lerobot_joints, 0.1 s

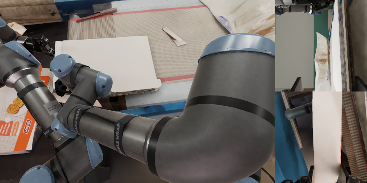R joints -21 -121 -93 -56 90 -16, 350 249 44, 0 -1 -100, 100 -8 0, 46. L joints -48 -162 -34 -165 51 270, 624 461 96, -17 -99 1, 0 -1 -100, 88. Camera 73 -6 760, 42 4 -90, 4 -100 -2
{"right_j1.pos": -20.7, "right_j2.pos": -120.8, "right_j3.pos": -93.2, "right_j4.pos": -56.4, "right_j5.pos": 89.8, "right_j6.pos": -16.1, "right_grip.pos": 52, "left_j1.pos": -48.3, "left_j2.pos": -161.7, "left_j3.pos": -34.0, "left_j4.pos": -164.9, "left_j5.pos": 51.4, "left_j6.pos": 270.0, "left_grip.pos": 100}

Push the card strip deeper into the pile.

{"right_j1.pos": -20.3, "right_j2.pos": -122.8, "right_j3.pos": -91.7, "right_j4.pos": -55.7, "right_j5.pos": 89.9, "right_j6.pos": -9.2, "right_grip.pos": 6, "left_j1.pos": -48.3, "left_j2.pos": -161.7, "left_j3.pos": -34.0, "left_j4.pos": -164.9, "left_j5.pos": 51.4, "left_j6.pos": 270.0, "left_grip.pos": 100}
